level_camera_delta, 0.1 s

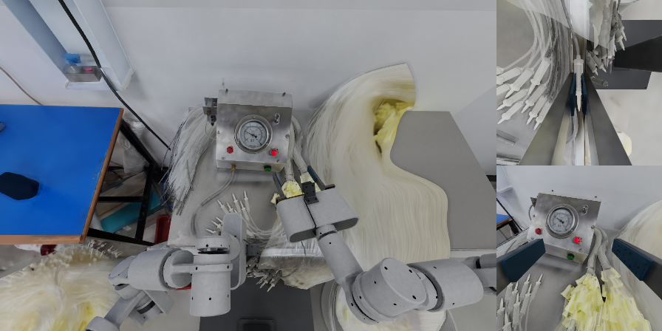R 125 519 223, -21 38 90, 97 -1 23, 94. L -16 674 30, 14 99 0, -1 1 -100, 6. Base. Camera 715, 0 90 44, 100 0 0

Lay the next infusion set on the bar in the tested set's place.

R500500500 L500501500500501500515 B500500500
